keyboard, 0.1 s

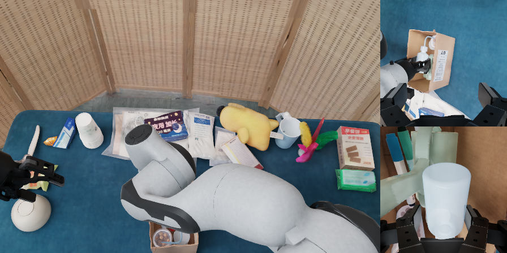R -23 1000 299, 25 94 -23, 97 -23 10, 53. L -301 730 254, 56 83 -4, -82 54 -21, 85. Camera 1126, 2 87 50, 100 -2 0

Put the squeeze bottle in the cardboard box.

R> a1 r4
